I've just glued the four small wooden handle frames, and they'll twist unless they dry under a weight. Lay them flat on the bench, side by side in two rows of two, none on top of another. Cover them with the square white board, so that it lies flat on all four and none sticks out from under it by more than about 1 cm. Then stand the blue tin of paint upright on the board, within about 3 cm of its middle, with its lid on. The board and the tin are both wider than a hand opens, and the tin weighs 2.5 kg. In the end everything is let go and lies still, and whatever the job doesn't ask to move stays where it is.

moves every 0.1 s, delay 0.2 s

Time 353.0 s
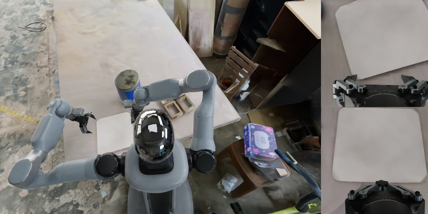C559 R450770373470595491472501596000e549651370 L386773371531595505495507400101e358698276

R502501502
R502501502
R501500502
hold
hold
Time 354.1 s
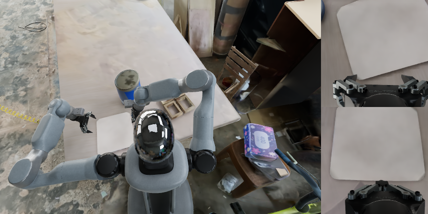C559 R451773375471595492473500596000e548651370 L387775372531595506496508400101e358698276

R500513500 L505511500
R500514499e491504502 L505513499
R500511499500500499500e491502501 L503510499
R500508500 L503509498
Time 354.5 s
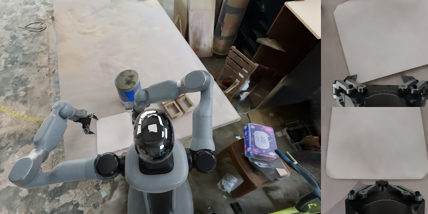C559 R451778374471595491473501596000e547653371 L389779372531595506495508400101e358697277

R499507500 L502508498
R500507499 L503507498
R500505499 L502505499
R500504499 L501504498
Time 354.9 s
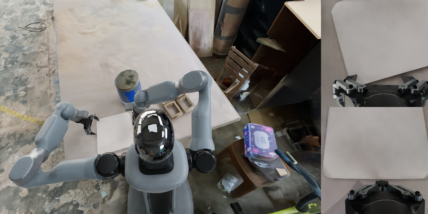C559 R451780375472596491473501596000e545654372 L390782372531595506496508400101e358697277

R499505499 L500505498
R499506499 L500506498
R499505498 L500506498
R500503499 L500504498
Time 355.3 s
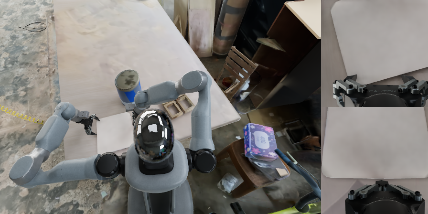C559 R451782375472596491473501596000e545655372 L390783372531595506496507400101e358697278

R500502499 L500503498
R500502498 L500503499
R499501498 L500502499
R499501498 L500503498
L500503498
L500502498
L499502498
L499502498
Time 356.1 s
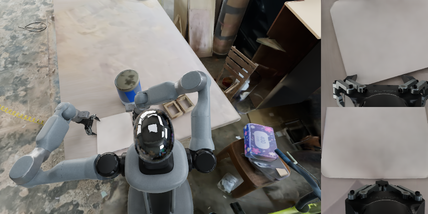C559 R450783375472596492473501596000e544656373 L390783372531595506495508400101e358697278

L500502498
L500502498
L500502498
L500502498
R500501500 L500504498
R500502500 L500505498
R500502500 L499505498
L499504498
L500504498
L500505498
L500505498
L500504498
L500504498
L500505498
L499505498
L500504498
L500504498
L500505498
L499505498
L500503499
R499500499 L501502499
R498500499 L502502499
R497501499 L503502499
R497500500 L505502499
R497499500 L506502499
R496498500 L507501499
R494498500500499501500 L509501499499501499500
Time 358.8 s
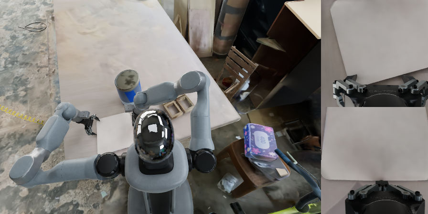C559 R450783374473596491473501596000e543656373 L390783372530595506496507400101e358697278

R493497500e502504502 L510501499500502498500
R492496499500500503500e503504502 L511500499500502498500
R492491499500500503500 L510495499
R492486500 L509490499
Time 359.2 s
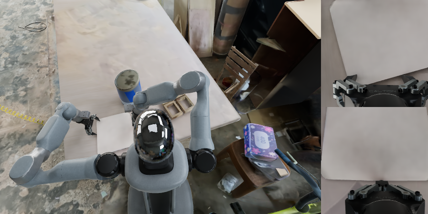C559 R450783374473596491473501596000e544656373 L390783372530595506495507400101e358697278

R493474501 L511478499500500498500
R494465501500498502500 L510467502
R506468505500497502500 L523470506502499498500
R519477507500496502500 L535479508501498498500
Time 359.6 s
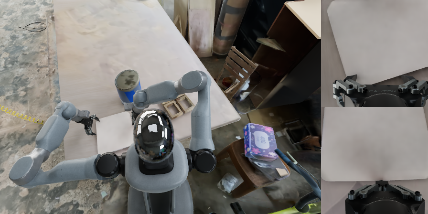C559 R451775375473596491472501596000e547653371 L392776371530595505497506400101e358697278

R518484506500498503500 L535485506
R520491505500498502500 L535489508
R525494505499497502500 L538493509501500499500
R523496505 L537494508
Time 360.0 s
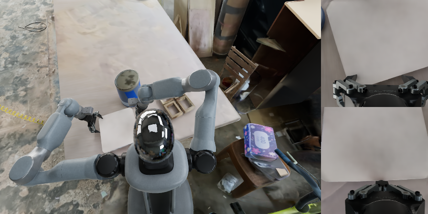C559 R459771379473596491470500595000e554649368 L400773373531595505500506400101e358697280

R523495505 L538495506501500498500
R527496505499497501500 L540495507
R523496505499497502500 L538495505
R522496506 L537496505500501499500
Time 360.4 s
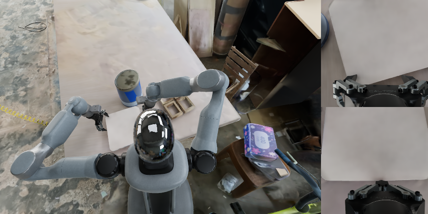C559 R472771382473596490468501595000e563647366 L413772376531595507502506400101e357696286

R526495506499498502500 L539497507
R523495505 L537496505500501499500
R522496506500498501500 L535496506500500499500
R525496508500497501500 L538496509
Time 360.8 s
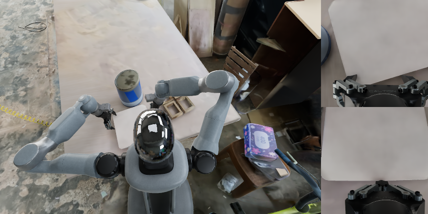C559 R484771386473596490467501594000e572647363 L425772378530595507503506400101e358695294

R522496507499497502500 L535496508501500499500
R521495509499498502500 L534495510
R523495513 L537495513501500499500
R519495513500498502500e519506495 L534494512
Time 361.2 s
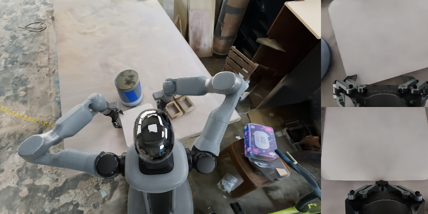C559 R498771390474596488463501593000e580647360 L439773382530595507506506400101e359693306

R518495513500498502500e518508496 L532494513501500498500
R520496515499498503500 L534494518501499498500e514460535
R516495513499498503500 L529495516501499500500e516459533
R514496513499498503500 L527495517
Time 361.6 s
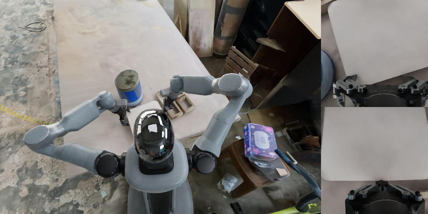C559 R508771397475596489462501593000e585649358 L450772386531595508508505400101e363688316

R516496516499497502500 L530495520501499499500
R514496516499498502500 L528494520
R513496517499498503500 L527494522502499499500e521478528
R516496519499497503500 L530493525e525478530
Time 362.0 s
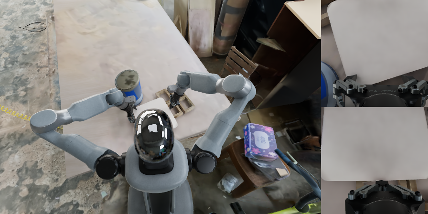C559 R518771404475596488460501592000e589651358 L460773392530595508509505401101e371676330

R514497517499498502500 L527492524
R512497520 L526492526502499498500
R514497523499498502500 L529492529502498498500e527485526
R512497522500498502500e502513506 L528491527e529479523
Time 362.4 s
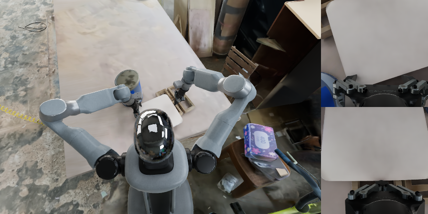C559 R526771412474596487458501591000e590654359 L468773399529595508511505401101e380670340

R510497522500498502500e501513507 L526491528
R510496525499497503500 L526492530502499498500
R509496524500498502500 L526492528502498498500
R509496525500498502500 L527491528502498498500e532482518
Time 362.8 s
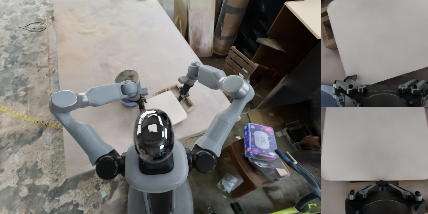C559 R535771421474596486456502590000e590659362 L477773408529595509513505401101e391665349

R511496527500497502500 L529491529e539478519
R508497525 L525490529
R506497524 L524492528502499498500
R506496522 L525493526e531490513
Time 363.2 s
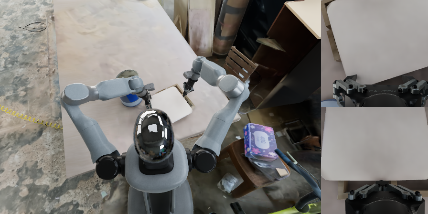C559 R544771432475596485454502589000e587665366 L486773418529595510515506401101e404661356

R505497521500499502500 L525492522e534485511
R499496515500498503500e487506508 L518491519502500499500
R496498512500498503500e486504508 L515493516
R498499510 L516493514501499498500
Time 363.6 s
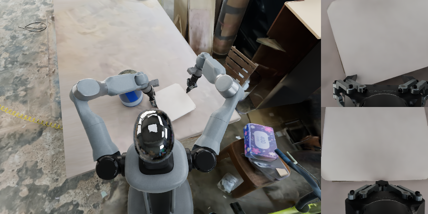C559 R549771439475596485453501588000e584669369 L492773423528595510516506401101e413659360

R498500508 L516493512501499497500e518491503
R497499506 L516492510501500497500e519489501
R494498505 L512492510
R492498504 L511493509
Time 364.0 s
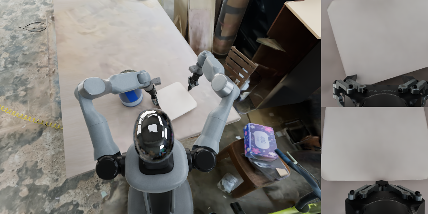C559 R552772443475596485453501588000e581671372 L495774426529595510517505402101e418658362

R492498503 L510493507
R491499502 L511495505
R491501501e492499503 L510496505501500498500e509495500
R491502501500498502500e492500503 L511498504e510495501
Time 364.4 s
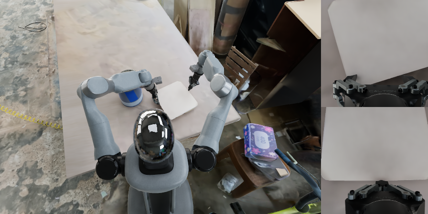C559 R553772444475596485453501588000e580673373 L496774428528595511517506402101e421657362

R492500501 L510495505
R491498500 L510492505502500497500
R491498499 L509492505502500498500
R490498499 L509492503
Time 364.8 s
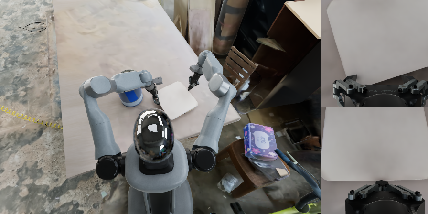C559 R553773445475596485452501588000e579673373 L496775428528595511518506402101e423657362

R490498499 L510492503
R490498498 L509492503
R490498498 L509492503
R490498498 L509492503
R490497498 L509492503
R490497498 L509492503
R490498498 L509492503
R490498498 L509492503
R490498498 L509492503
R490498498 L509492503
R489498499 L509493504
R489499499500500502500 L508494506501502497500
R491501499 L506496506501501498500
R494502498499500501500 L503498505
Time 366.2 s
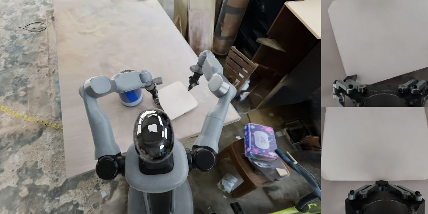C559 R553774445475596486452501588000e579674373 L496775429528595511517506402101e423657363

R498502498 L500499505501499500500
R501501499499500500500 L497500505
R504499500 L495499503
R506498501 L493498501
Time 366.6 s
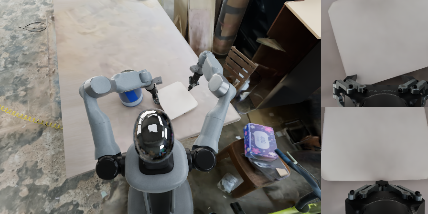C559 R553774445475596485453501588000e579674374 L496775429529595511517506402101e423657362

R508486503501499500500 L492487498501501500500
R508475504503499501500 L493477497501502501500
R490468505506496503540 L488466497504506501500
R472468503508493504540 L482462495506509501500
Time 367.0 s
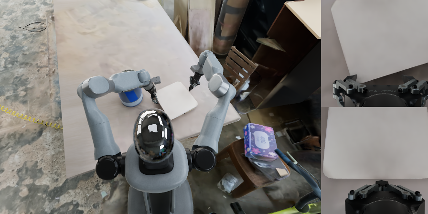C559 R555771445475596485452501587000e579672373 L493771430528595512516508402101e420654360

R461473500507492504540 L479463494506508501500
R464478499506493503540 L481468493505507501500
R466481499506494503540 L482470492505507500500
R478487498504496502540 L488481495503505500500
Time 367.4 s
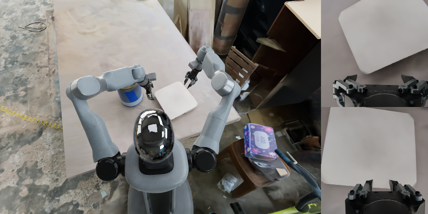C559 R542760447471595493444488582057e579663369 L484755429529594518504518402101e414645351

R478486499504496502536 L488481495503505501500
R473484500505495503523 L486475494504507501500
R466480500506494504512 L482467495506507500500
R477485500504496502500 L488480495503504500500
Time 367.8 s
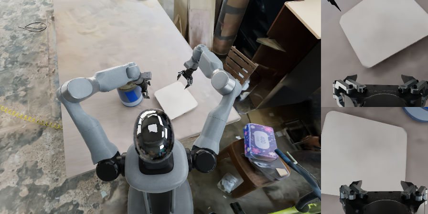C559 R534756447468595497440482578098e578659368 L479747428530593521496523403101e410641345

R478487499504496502500 L488481495502504501500
R472484500506495503500 L485475495504506501500
R466480500507494503500 L480467497506506500500
R477485499504496502500 L487481496503504500500
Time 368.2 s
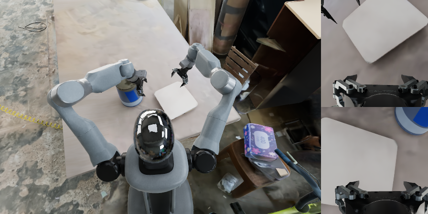C559 R521749448464593503435473572101e577655366 L472736427531592524488529405101e404637337

R478486499504496502500e503500499 L486482497503505501500
R473484500505495503500e503501499 L482477498504507501500
R464480499506494504500 L477470501506506501500e480503480
R478487500504496502500 L485481501504504500500e485504488
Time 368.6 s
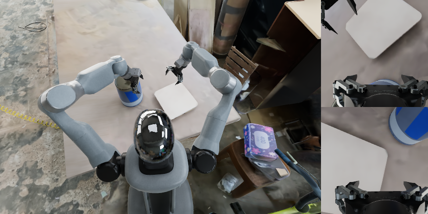C559 R512744448462592506432468566101e576653366 L467729426532591526480533408101e399636331

R478486500504496502500 L486482502504506500500
R473483501506495503500 L478480504505508501500
R465479500507493503500e497499500 L470476508507507501500
R477485499504495502500e500502501 L481484505505505500500
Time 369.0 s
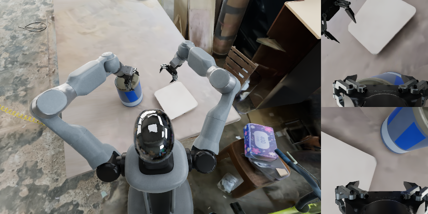C559 R502740449458590510430461559101e574652366 L459721427533590529471539412101e394637325

R477487499503496503500 L482490507505506500500
R474486501505496502500 L476493511506508501500
R466480501507494503500 L468492515507508501500
R478484500505496502500e499502501 L480494509504505501500
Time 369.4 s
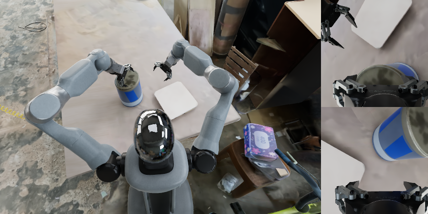C559 R490733449454588513427454550101e572652366 L449716431536587534461547421101e389639322

R479486500504497502500e500504503 L479497511503504500500
R473485500504496503500 L475499515504506501500e489515504
R466481500506494503500 L467499519505505501500e487518505
R478485501504496502500 L481496513504503500500
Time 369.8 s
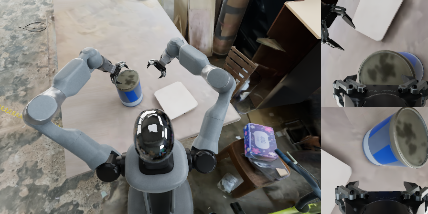C559 R479728449451586516425449542101e569652367 L439716437538586535454550427101e385643322

R479489502504497503500e496505504 L482500510504504500500
R476490504505496503500e496508506 L481504509505506500500
R473492501505495503500 L477507509505505500500
R477493501505496503500 L482505507504504500500
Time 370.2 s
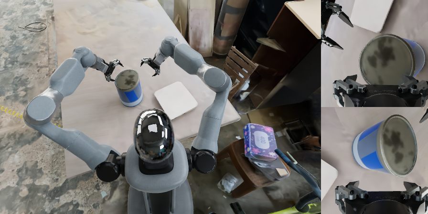C559 R469724450447583518424444534101e566653369 L431717441540583538449555434101e382648323

R488495501503498502500 L490502503
R491497500 L491503502e493511500
R489498500e496509506 L492505501e492513501
R488498501e496511507 L492505501
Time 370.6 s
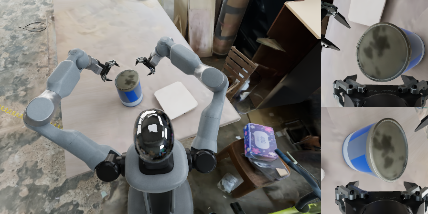C559 R464723450445581519425442530101e564654370 L427719442541582539447556437101e379651323

R491498501 L494502501
R494498502 L495501501
R495497502 L496501501
R496497502 L496501501e495509501
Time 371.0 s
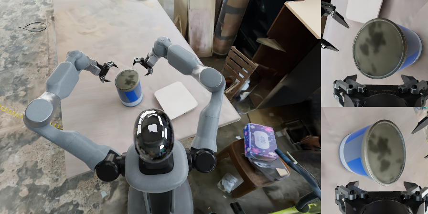C559 R460724450445581519424442530101e562657372 L424721443541582539447556437101e377655324

R496497501e499507504 L496502501e494511501
R495498501e500509504 L496501501501501500500
R496498501 L498499501
R500497503 L499498501
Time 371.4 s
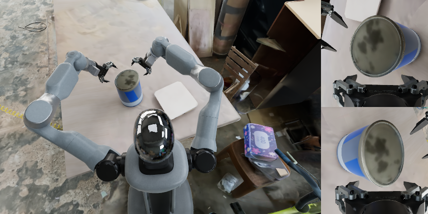C559 R458724450445581519424442530101e561658372 L422723443541583539446556437101e376657324

R501497502 L500498501
R501498501 L500498500
R501498501 L501498500
R501498501 L501498500
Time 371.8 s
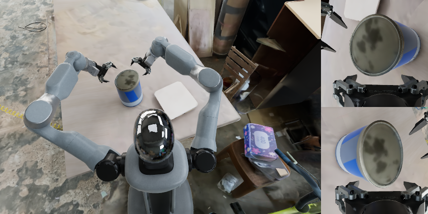C559 R457723450445581519425442530101e561659373 L422723443541582539446556437101e376657324

R501498501 L501498500
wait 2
R497508500 L504508501
R494516498 L508516501
R492525495 L511523500
R492528493 L510522500
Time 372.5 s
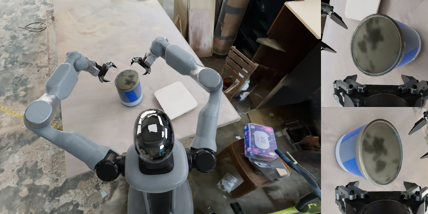C559 R456726451445581520425441530101e561660374 L424726444542582540446557438101e376658325

R494520495 L506516500
R495517496e500512505 L506514500e496510503
R495516497e501513505 L506514500e496511503
R495514495 L506512499
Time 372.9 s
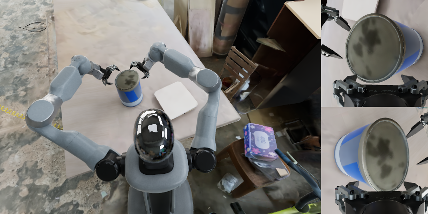C559 R454733450445581520425442530101e560663375 L426732444541582539446557438101e375660326

R496509496 L505508500
R496507498 L505508501
R497506497 L504507500
R498504497 L503504500
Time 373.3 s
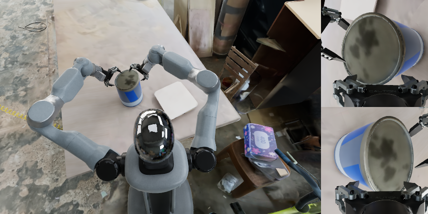C559 R453736449445581520425441530101e560665376 L428735444542582539446557438101e375662327

R497502498e500507503 L503501501
R496502498e500508503 L504501501
R495502497 L504501501
R497501498 L504501500e498505501
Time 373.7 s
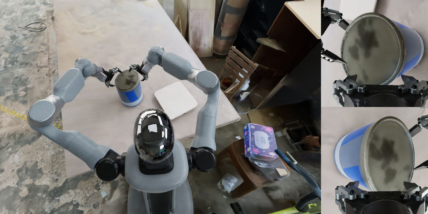C559 R452737448445581520424442530101e560666376 L429736444541582539446557438101e375662327

R497500498 L505500500e497506500
R495500497 L506499499500500498500
R494499496499499501500 L507499499
R493499495e500507502 L508499499
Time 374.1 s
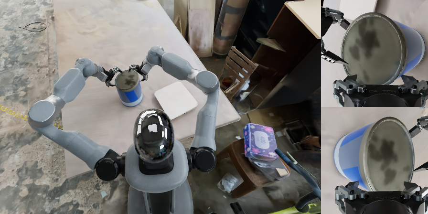C559 R452737449445581520424442530101e560668377 L429736445541582539446557437101e374663328

R493499494e501508502 L509498499500502499500
R493498494 L509499499
R493499494 L509499499
R493499495 L508498499
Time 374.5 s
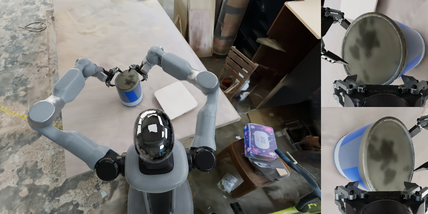C559 R452737449446582520424442531102e560669377 L429736445541582539447557437101e374664327

R493499495 L508498499
R493499494 L508499499
R493499494 L509499499
R494499495 L509498499
R494499495 L508498499
R494499495 L509498499
R494499495 L509498499
R494499495 L509498499
R494499495 L509498499
R494499495 L509498499
R494499495 L509498499
R494499495 L509498499
R494499495 L509498499
R491497493500498502500 L511496500
R488496491499497503500 L513494500501502498500
R485494489499497503500 L517492500501503497500
R482492487499497504500 L520490500502503496500
R480490487499497504500 L522487501502503495500
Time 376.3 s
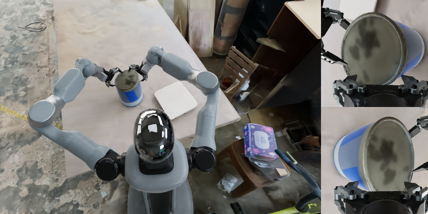C559 R451737448445581520424442530103e560669377 L429736445541582539446556437101e374663328

R478487487499496505500 L524484502503503495500
R477485487500496506500e497504502 L525482503503503495500
R476483488500497506500e498504502 L525480504504503495500
R476479488500497506500 L525476505504503495500
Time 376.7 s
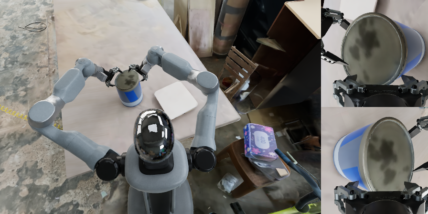C559 R451737448445581519424442530103e561670377 L429736445541582539446557438101e374664327

R476476488500497506500 L526472505504504495500e500502502
R476472488500497506500 L526468505504504495500e501501502
R477468489500498506500 L525465507504504494500
R478464489500499506500 L526464506504504494500
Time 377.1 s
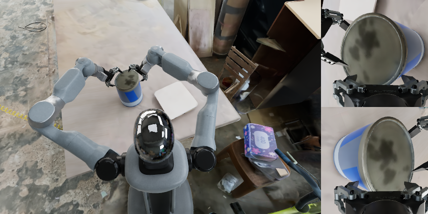C559 R451737448445582519424442530103e561670377 L429734444541583539446556438101e374664328

R480464490501499506500 L528463506504505494500
R485465489501499506500 L533463505505505494500
R489467489500499506500 L537464505505505494500
R495467488500499506500e513496496 L543464503504505494500
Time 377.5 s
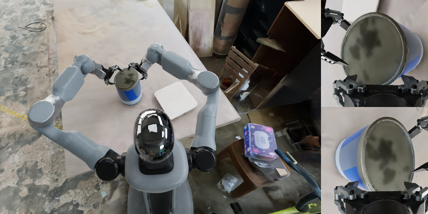C559 R452732448446581521425442532103e562669377 L429730445542582538445556439101e375663328

R499466489501499506500e517496495 L547465501503505495500
R503466488501499506500 L551464501504506495500
R506468488502500505500 L554465500504507495500e507496508
R508467488502500505500 L555466499503507494500e507497509
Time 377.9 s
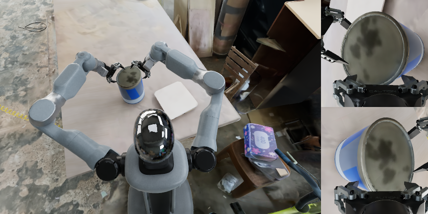C559 R459727447446581521426442534103e569667375 L436725445543582537443557440101e377661330

R508468487501500505500 L555468499503507494500
R508470488501500505500 L555470498503506494500
R508470488501500505500 L554471497503506495500
R509471488502500506500 L555472496503507495500
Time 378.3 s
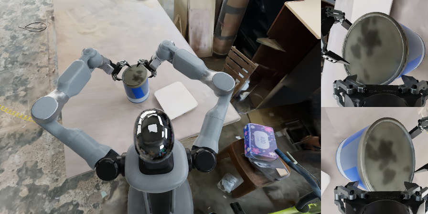C559 R470723445447581524427442537103e578665371 L447720444545582536441557442101e379660333

R510472489502500506500 L556472496503507494500
R510475489502500505500 L555475496503506494500
R510476490502500505500 L555475496503506494500
R512479490502500504500 L557477496503506494500
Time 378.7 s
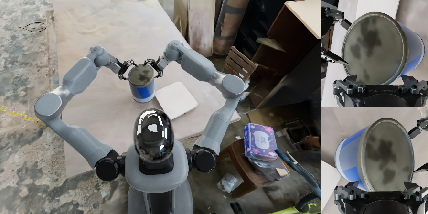C559 R482719443447581526430441540103e589665365 L460718443546582534439557445101e384657336

R513481491502500504500 L558477496503506494500
R513482492502500504500 L558478494503507494500
R513483492502500504500 L557479494502507494500
R513483492502500504500 L557479494502506493500
